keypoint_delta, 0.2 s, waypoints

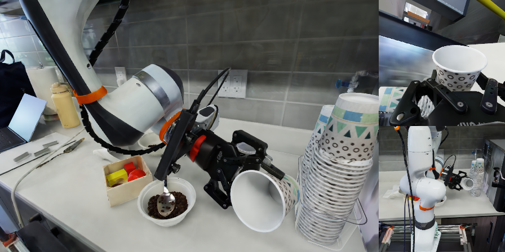R 123 242 236, 70 29 -66, -43 90 -6, 77. Camera 425, -2 41 91, 100 4 0

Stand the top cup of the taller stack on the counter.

R505511507496509495471480468
